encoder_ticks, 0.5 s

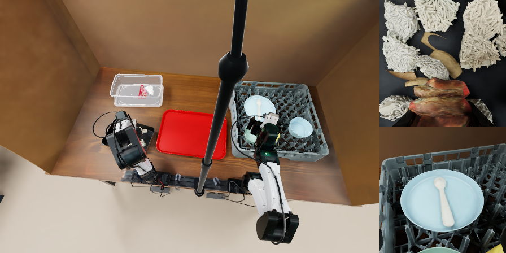R joints -2 39 26 -6 12 4, 291 -292 232, 91 -22 -35, -24 -97 0, 94. L joints 36 85 38 -33 2 16, 211 384 36, 17 7 -98, 32 -95 -1, 35. Camera -178 43 992, 47 3 -88, 9 -100 1
2026,2496,2340,1975,2185,2094,94,2453,3016,2478,1669,2070,2231,35

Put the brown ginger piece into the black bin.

2026,2496,2340,1975,2185,2094,94,2452,3023,2472,1693,2085,2250,60
